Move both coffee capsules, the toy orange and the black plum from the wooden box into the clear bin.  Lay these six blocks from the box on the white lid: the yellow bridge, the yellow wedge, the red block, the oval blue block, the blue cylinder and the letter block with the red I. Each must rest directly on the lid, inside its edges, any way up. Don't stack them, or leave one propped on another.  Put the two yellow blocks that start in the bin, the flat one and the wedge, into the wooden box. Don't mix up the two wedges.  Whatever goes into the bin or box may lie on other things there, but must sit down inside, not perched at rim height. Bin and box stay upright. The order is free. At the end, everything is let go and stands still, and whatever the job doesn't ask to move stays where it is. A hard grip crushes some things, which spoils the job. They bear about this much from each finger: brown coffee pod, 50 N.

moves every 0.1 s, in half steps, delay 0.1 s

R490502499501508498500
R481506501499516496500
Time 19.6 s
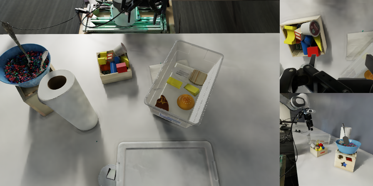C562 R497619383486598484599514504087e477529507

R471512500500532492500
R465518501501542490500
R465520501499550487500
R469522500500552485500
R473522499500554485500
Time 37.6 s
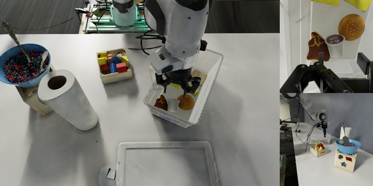C562 R525645326506599491593491465064e476538434

R406454564502484501500
R410468565502482501500
R412472563502482501500
R411474563502482501500
R409478562500482500500
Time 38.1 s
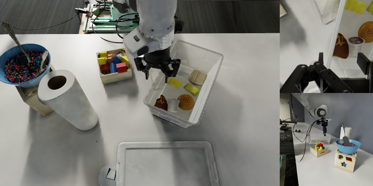C562 R508636336507600494596492474064e475530449

R407480562501482498500
R405482561501482498500
R403486561500482500500
R405490561500482500500
R405492559500482500500
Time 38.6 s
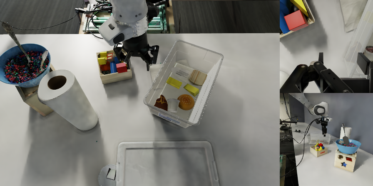C562 R493633345508600496598492483064e475526459

R407496560501482498500
R407498560501482498500
R408500558501484498500
R408506558499484498500
R408510556499486498500
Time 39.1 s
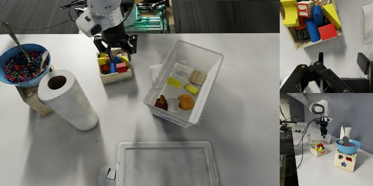C562 R476633356508600499599492493064e476525468

R413512555499486498500
R435508541499490498500
R445512535499490498500
R452514531498492499500
R455516529498492499500
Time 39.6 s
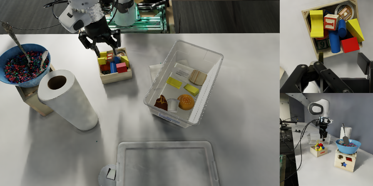C562 R464636364509600501600491499064e476524472

R456514525496494499500
R460510518496494499500
R465510513496496499500
R469510508494496500500
R471510507494496500500
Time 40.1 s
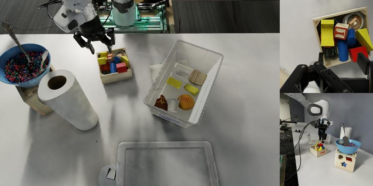C562 R459638368510599503600490501064e475524474

R472512505494496500500
R472512503494498500500
R471512500494498500500
R476508498491498502500
R479506494491498502500
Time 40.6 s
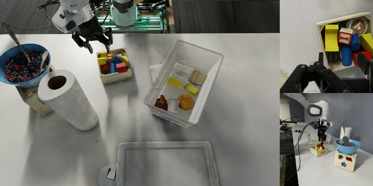C562 R456640370510599504599490502064e475524474

R484504491491498502500
R484502491491498502500
R484502491491498502500
R484502491493498502500
R487502494
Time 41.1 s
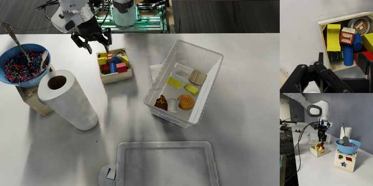C562 R455640369510600502599490502064e475524474

R490502497
R496500499
hold
hold
hold
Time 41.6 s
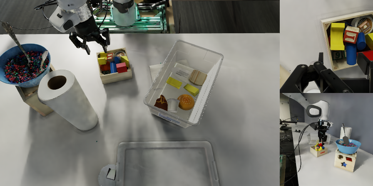C562 R454640369509600500600491503064e475524474

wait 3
R504520499500502500484
R507538498500502500484
R507536498500502500487
R507544496
R508544492
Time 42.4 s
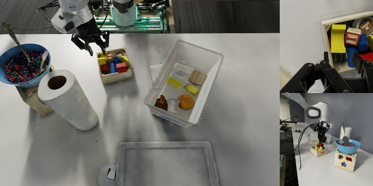C562 R454644370509600500600491502047e475524473

R508542492
R511540491
R511536491
R511532491
R509526490
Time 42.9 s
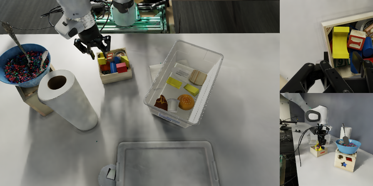C562 R454650370509600500600491502047e474524471

R509526490
R511526491
R511524491
R510520492
R510514492
